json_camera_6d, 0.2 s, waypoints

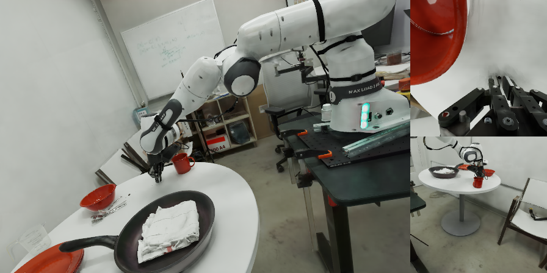R -233 217 993, 2 92 40, -28 39 -88, 15. Camera 445, -30 -90 -31
{"arm": {"position": [-0.233, 0.217, 0.993], "rotation": [0.961, 0.088, -0.262, -0.275, 0.388, -0.880], "gripper": 0.015}}

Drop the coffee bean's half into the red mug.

{"arm": {"position": [-0.233, 0.218, 0.993], "rotation": [0.961, 0.085, -0.263, -0.275, 0.388, -0.880], "gripper": 0.005}}
